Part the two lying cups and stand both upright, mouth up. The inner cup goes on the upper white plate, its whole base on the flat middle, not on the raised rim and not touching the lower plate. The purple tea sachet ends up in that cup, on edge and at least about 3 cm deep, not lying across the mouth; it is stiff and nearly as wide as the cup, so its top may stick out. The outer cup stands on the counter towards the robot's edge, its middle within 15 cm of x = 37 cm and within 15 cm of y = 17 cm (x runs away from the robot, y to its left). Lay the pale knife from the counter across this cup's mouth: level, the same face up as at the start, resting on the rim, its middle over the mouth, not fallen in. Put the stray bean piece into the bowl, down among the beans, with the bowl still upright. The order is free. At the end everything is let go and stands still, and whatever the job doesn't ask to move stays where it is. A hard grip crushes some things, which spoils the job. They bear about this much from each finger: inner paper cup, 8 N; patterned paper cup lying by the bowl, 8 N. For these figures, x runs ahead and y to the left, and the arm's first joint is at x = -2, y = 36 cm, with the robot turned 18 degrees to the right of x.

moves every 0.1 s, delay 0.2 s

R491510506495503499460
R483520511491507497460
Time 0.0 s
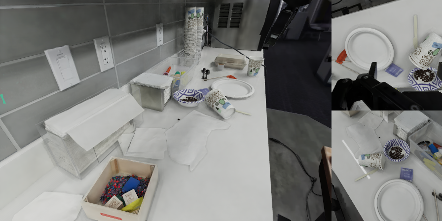C533 R590526400498596529435521427089e667457288

R468535520484513495460
R455546529478517493460
R445553536473520491462
R439557541472521490471
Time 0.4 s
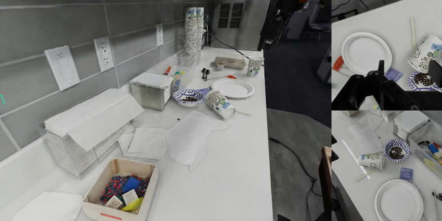C533 R586534402502598519430515430059e658456297

R437559543471522489481
R437558544471522489490
R438555544472521489500
R440553545473521490500
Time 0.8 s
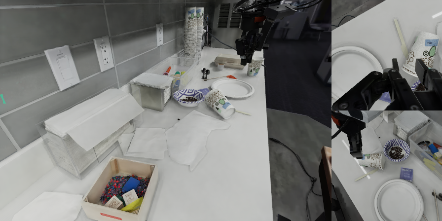C533 R571551410512599490418505443030e634460322

R445545543476519491500
R447534545481517493500
R450513546489512497500
R451492546496509501500
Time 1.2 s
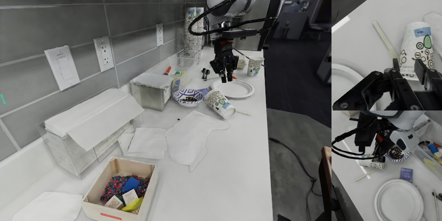C533 R561574414521588457409502459030e614477345

R500500500500500500500
R500500500
R502502498
R501501499
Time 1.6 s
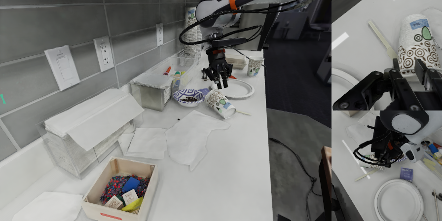C533 R561576416523585452408502461030e609487353

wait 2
R501492499
R501483499
R498477502
R494472505500501500500
R489477509500502501500
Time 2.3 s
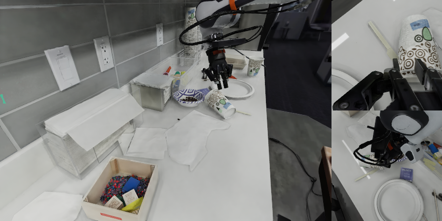C533 R560575416523585452408502461030e609488353

R485484513501503501500
R482493515500505501500
R480499515499505501500
R483502512499504501500
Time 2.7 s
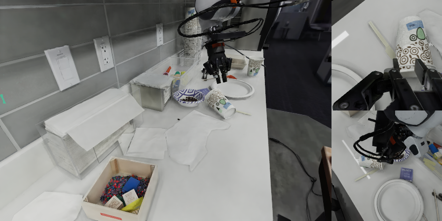C533 R558570418522586454408502461030e609488354

R484502511499504501500
R485500509499504501500
R486498508499504501500
R488497506499504501500
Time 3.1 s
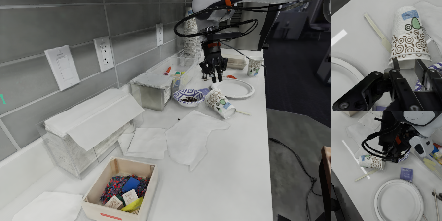C533 R554571422520586454407502463030e607494357

R489497506499504501500
R489497505498504501500
R488497505498503501500
R489497505498503501500
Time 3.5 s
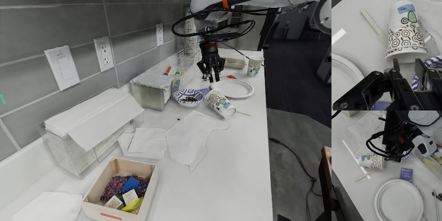C533 R552572424519587454407502464030e606499359

R491497504499503501500
R493497502499503501500
R495496500499503501500
R496495499499502501500
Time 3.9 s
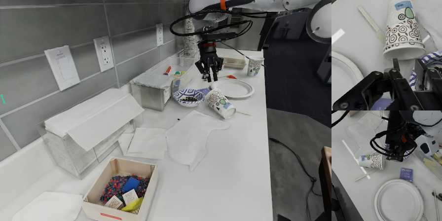C533 R550572425519587454406501465030e605502361

R496495498
R497496498
R498498499
hold
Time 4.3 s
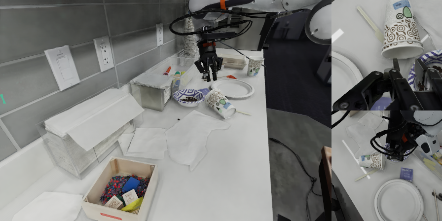C533 R550571425517587453406500466030e605503361

hold
hold
hold
hold
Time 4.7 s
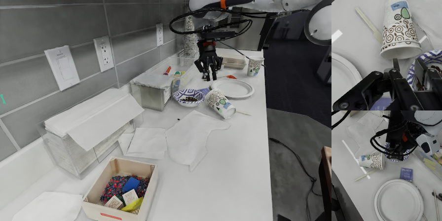C533 R549571425517586453406500466030e605504362

hold
hold
R500509496497498499489
R500519493495497498489
R500530490493495497490
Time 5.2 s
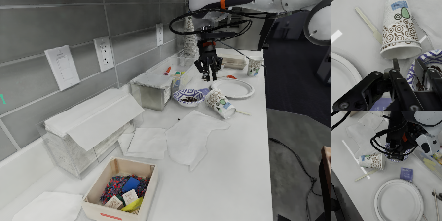C533 R549571425517586452406500466029e605505362

R501538489493495497500
R504541486493496498500e495514502
R508539483493496498500
R509531483496497499500
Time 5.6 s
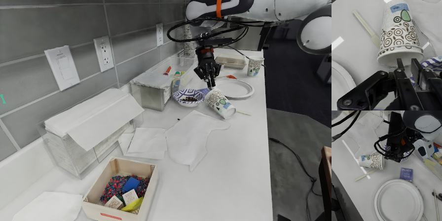C533 R549580420521582446407501464019e603510363

R507524484498497500500
R505515487500497501500
R506507487501497502500
R507495488501497502500
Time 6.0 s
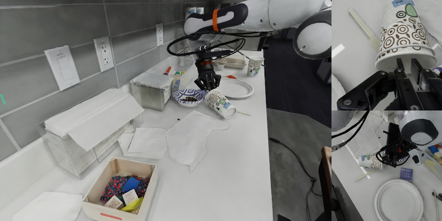C533 R551590416524578443407502464019e603511363

R508486488501498502500
R510477485502498502500
R511473482503498503500
R513473478506498504500
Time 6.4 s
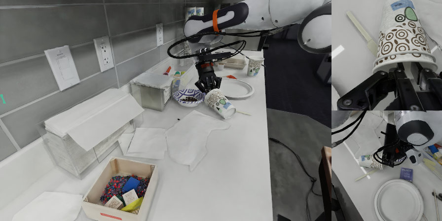C533 R552588414524578442407501463019e603506361

R515475474508497504500
R518477471510497504500
R522479469512497504500
R526482467513497504500
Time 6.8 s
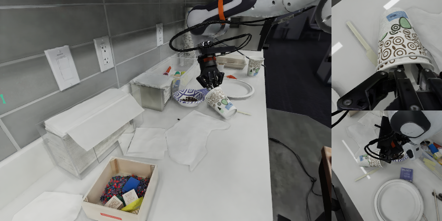C533 R551581410520582446407499464019e606493355

R529484465514497504500
R531488462515497504500
R532491460516497505500
R532494459518498505500
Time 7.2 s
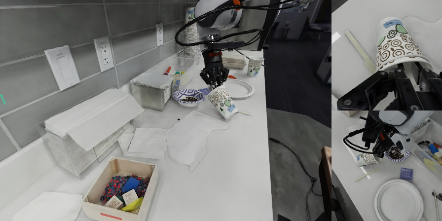C533 R553576403516588455407499464019e612478344

R533497459519498505500
R532500460520498506500
R531502460520498506500
R529504464520498507500
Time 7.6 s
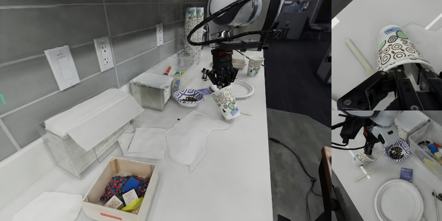C533 R557574395511594469407499463019e622466331

R527505467521498507500
R524506472521498507500
R521505476521497507500
R517496480516497505500
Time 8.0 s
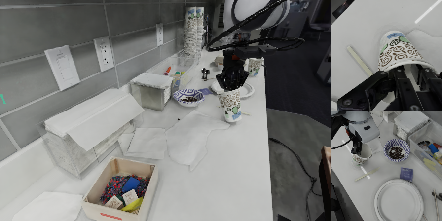C533 R561575389505599486407499464019e632458319

R514486485510497504500
R511475489506497502500
R508469494505497502500
R509474494504497500529
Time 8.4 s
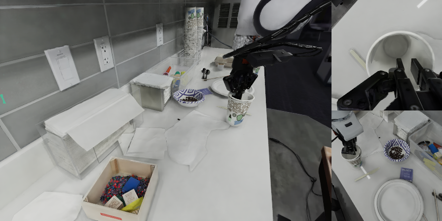C533 R563572385500600496407499464019e641455311

R510479494503497499529
R509488494502497498527
R509495495502497498518
R508499496502497497509
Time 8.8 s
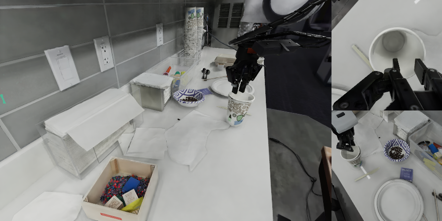C533 R563564385498600498407497464038e645455308

R508501496502497497500
R508501496502497497500
R507501496502497498500
R506501495501497498500
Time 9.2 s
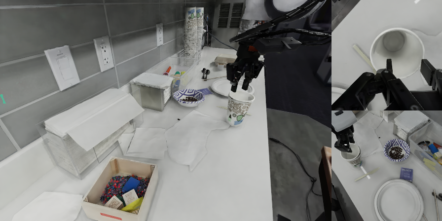C533 R564564385499600498407498464048e645454308

R505500495
R504500496
R503500497
R502500499
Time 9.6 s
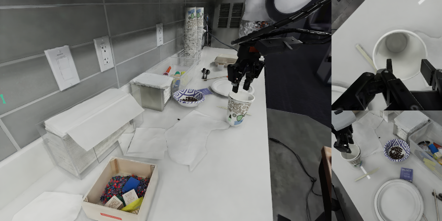C533 R565564384501600499408500461048e646454307

hold
hold
hold
hold
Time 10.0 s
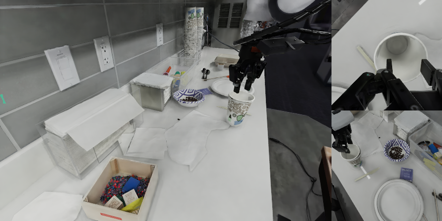C533 R565564383501600499408500461048e647454307

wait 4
R498501501
R498501501
R501506501
R504510502
R503517502
R502522502
R499524503
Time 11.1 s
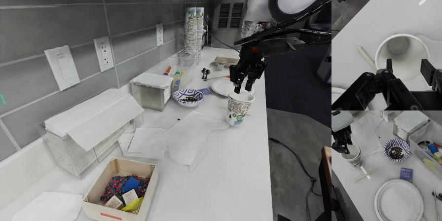C533 R567565383501600499408501462048e646454307

R498524503
R498521503
R498519504
R498516503
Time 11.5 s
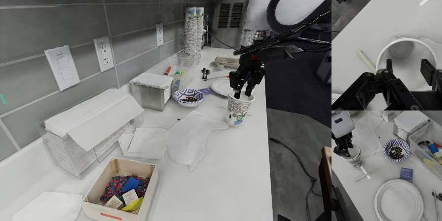C533 R567571383502600499407501462048e645454308

R498515503
R498514503
R498515503
R499514502
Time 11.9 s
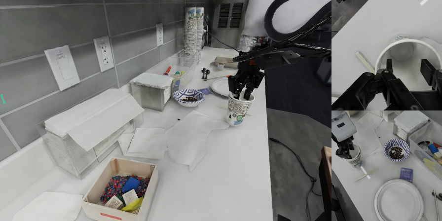C533 R567574383501600499407501462048e643455309

R499513502
R499512501
R500512501
R500503500
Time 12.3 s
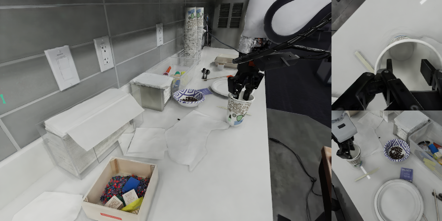C533 R567575384501600499408501462047e643455309

R500494500
R501479500
R501464500
R501465500
R501471499
R502481499
R503489498
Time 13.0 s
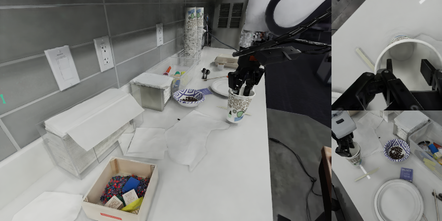C533 R566568384500600500408500462047e645454308

R503492498
R502493499
R502493499
R501493500
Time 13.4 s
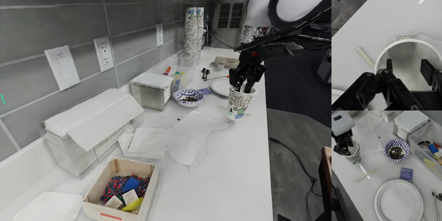C533 R566567384500600499408500462047e646454307

R501496500
R500498500
hold
hold
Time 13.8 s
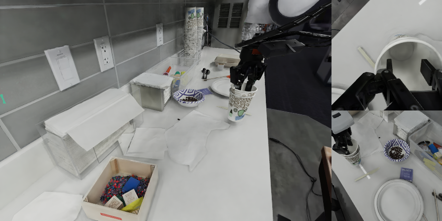C533 R567565384501600499408500461047e647454307

hold
hold
hold
R500486500
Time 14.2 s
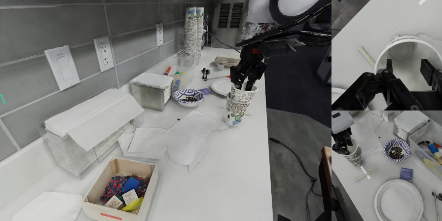C533 R567565384501600499408500461047e647454307

R500470500
R500452500
R499440501
R500435501
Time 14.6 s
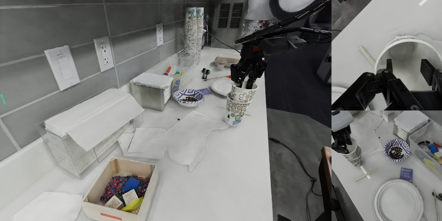C533 R567560384501600499408501461047e648454305

R500434501
R504442513501498501500
R507450525501495500500
R513478548500489500500
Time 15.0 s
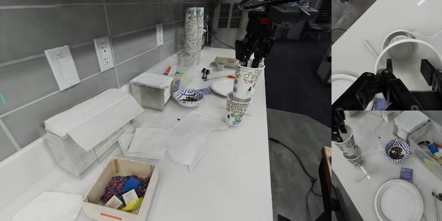C533 R567541384500600499408500461047e652454303

R519503567500483499500
R521527582499480499500
R521540589499479498500
R516545592500479499500
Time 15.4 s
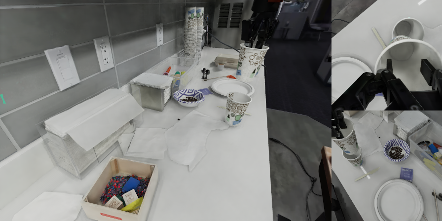C533 R573535397499600499415499448047e650454306

R512545592501479500500
R510543591501479501500
R510541591501479501500
R511540591501480502500
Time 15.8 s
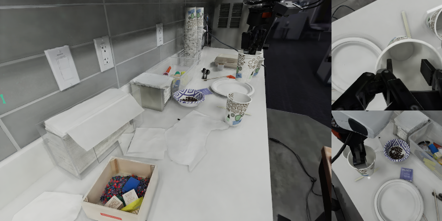C533 R581547421502600498428500431047e640457320

R511540592502480502500
R508539581502482502500
R505538571502484501500
R499537552502489501500
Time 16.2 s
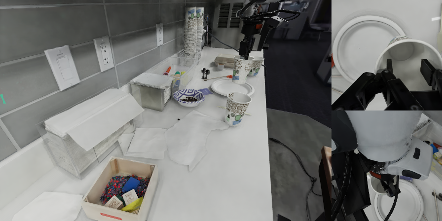C533 R588558443501600498443499418047e631464335

R495536538503494501500
R492532525503497501500
R491528517503499502500
R491522512503500502500
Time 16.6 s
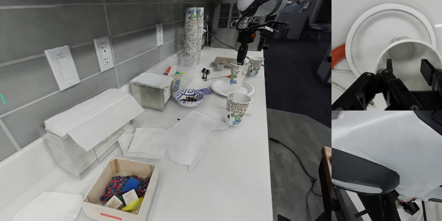C533 R590569454502600497451499413047e626471345

R492517511503500502500
R493511509503501502500
R494507509503501502500
R494504508503501503500
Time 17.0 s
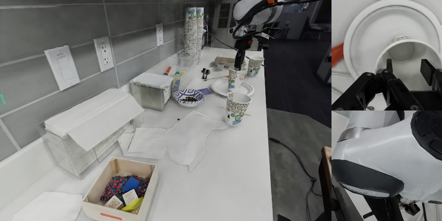C533 R589574455503600497452499412047e624473347

R494503508503501503500
R494503508503501503500
R494503508503500502500
R496504506502500502489
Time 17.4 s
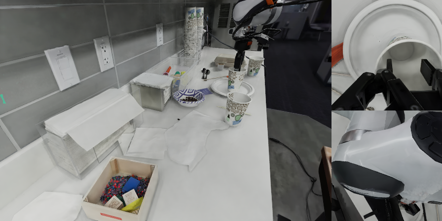C533 R588575455502600498451499413047e624474348

R497504504501500501489
R499503502501500500491
R500501501
hold
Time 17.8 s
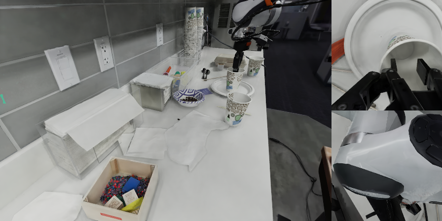C533 R587576457500600499451500413036e624474348

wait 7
R501499499
R502499499
R502499499
R502499499
R501499499
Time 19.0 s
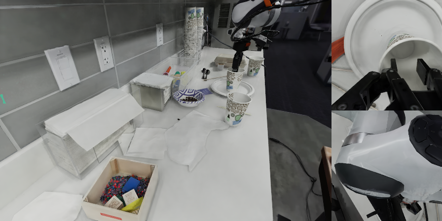C533 R587576457500600500451500413036e623474348

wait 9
R501485499
R500469499
R496456498499499500500
R491448497498498499500
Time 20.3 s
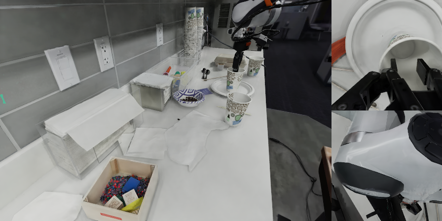C533 R587574457501600501452501412036e624473347

R473470495498487493500
R457496495498477487500
R440524494497468483540
R430541496496464481540
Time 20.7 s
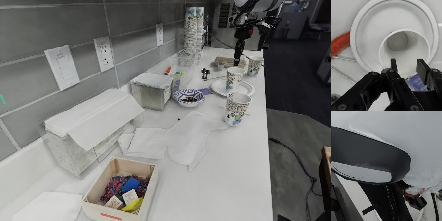C533 R583561455505600501460503408036e623473345

R428550500496463480540
R430551504496462480540
R437545506497465481533
R443539507497468483525
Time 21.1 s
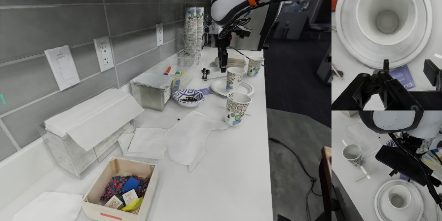C533 R566570450521598503492505400060e613479347

R456530508497475487516
R466523509497481490507
R480514510497489494500
R490508510497494497500
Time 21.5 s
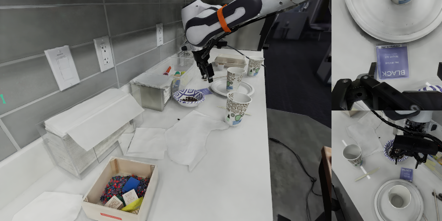C533 R548582448536593512526503403089e601492350

R496505509497497499500
R499503507
R500504506
R500505505
